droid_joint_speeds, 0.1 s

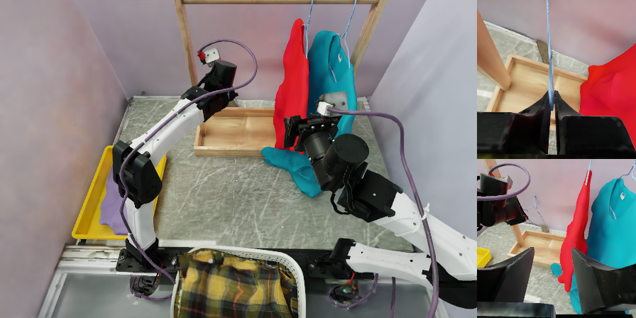R joints 58 52 65 -8 45 -3, 245 -133 425, 97 23 7, 23 -97 0, 60. L joints -33 112 111 -28 -33 -36, 500 69 286, 91 6 -41, 19 -93 30, 3. Camera -185 -11 884, 56 4 -83, 3 -100 -2

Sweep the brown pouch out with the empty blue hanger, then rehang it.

[0.00, 0.00, 0.00, 0.00, 0.00, 0.00, 0.29, 0.08, -0.06, -0.07, 0.00, 0.01, -0.01, 1.00]
